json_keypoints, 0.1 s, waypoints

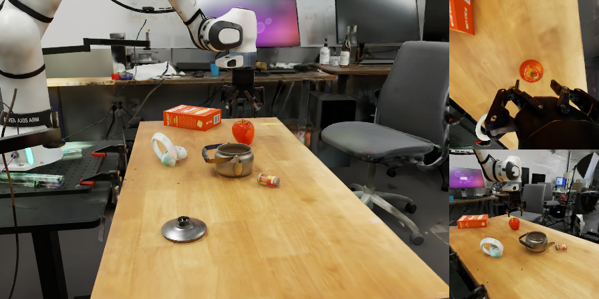R 612 203 104, 1 1 -100, 91 -42 1, 79. Camera 399 -1084 435, 11 94 -33, 99 -12 0
{"arm": {"points": [610.0, 202.1, 224.4, 566.6, 224.4, 104.1, 656.4, 182.5, 104.8]}}

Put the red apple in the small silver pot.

{"arm": {"points": [617.9, 218.8, 240.4, 573.4, 241.6, 120.6, 661.3, 196.1, 120.2]}}
